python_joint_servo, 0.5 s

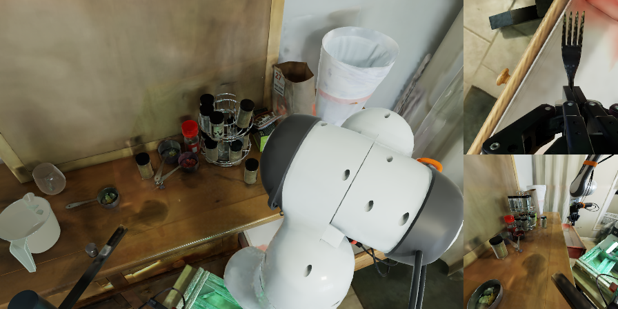R joints -13 -4 6 -162 0 147 6, 313 -37 -12, -19 3 -98, 20 98 -1, 5. Camera -186 25 898, 56 28 -78, 46 -89 2
arm.servo_j([-0.233, -0.075, 0.113, -2.831, -0.008, 2.565, 0.098])
arm.gripper.move(0.005)

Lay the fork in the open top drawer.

arm.servo_j([-0.228, 0.265, 0.064, -2.742, -0.097, 2.801, 0.223])
arm.gripper.move(0.000)
